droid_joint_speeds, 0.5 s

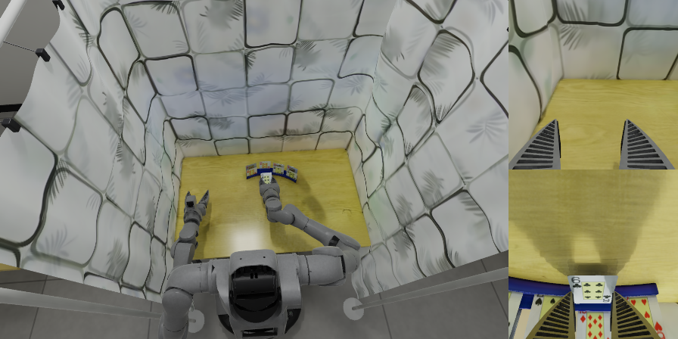R joints -56 -38 -51 -115 -114 23 60, 576 -93 41, 80 2 -60, -3 100 -1, 53. L joints 104 16 -6 -140 -24 45 12, 494 273 101, 86 0 -50, 1 -100 1, 89. Camera -147 -12 1447, 49 -1 -87, -6 -100 -3

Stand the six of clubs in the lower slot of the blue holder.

[0.02, 0.08, -0.03, 0.12, -0.08, -0.07, -0.02, 0.45, 0.00, 0.00, 0.00, 0.00, 0.00, 0.00, 0.00, 0.25]
